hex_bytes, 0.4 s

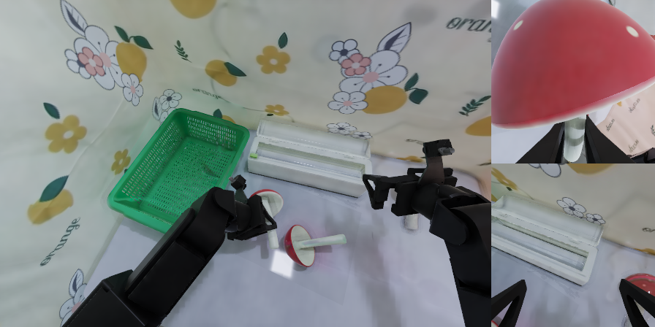R 303 418 212, -11 62 78, 99 0 14, 99. L 52 521 133, 72 70 -4, 69 -70 19, 19. Base. Camera 610, -1 86 51, 100 1 0

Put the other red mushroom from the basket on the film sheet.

80080080080080080001A8597108F382F7F18167B3800800800
